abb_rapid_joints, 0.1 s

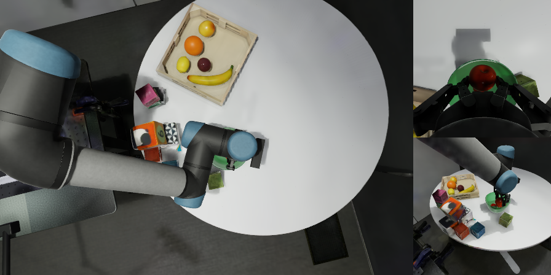R joints -207 -49 90 -132 -90 -2, 663 -193 60, 1 -1 -100, -43 -90 0, 65. Camera 562 -201 990, 2 8 -100, 97 -22 0
MoveAbsJ [-207.3,-48.5,90.2,-132.2,-90.2,-1.7], vmax, fine, tool0;
g_MoveTo 64.7;

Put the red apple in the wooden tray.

MoveAbsJ [-207.3,-49.9,90.0,-130.2,-90.0,-1.7], vmax, fine, tool0;
g_MoveTo 24.8;
